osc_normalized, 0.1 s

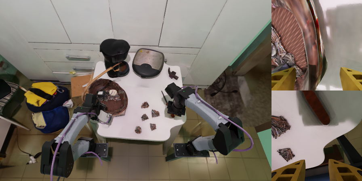R 198 -196 123, -1 -1 -100, -27 -96 1, 26. L 228 258 67, 37 -19 -91, -81 42 -41, 55. Camera -119 43 972, 49 -1 -87, 0 -100 1

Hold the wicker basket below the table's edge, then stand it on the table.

[0.000, 0.000, 0.000, 0.000, 0.000, 0.000, 0.49, 0.018, -0.009, -0.044, -0.004, 0.002, -0.003, -0.17]
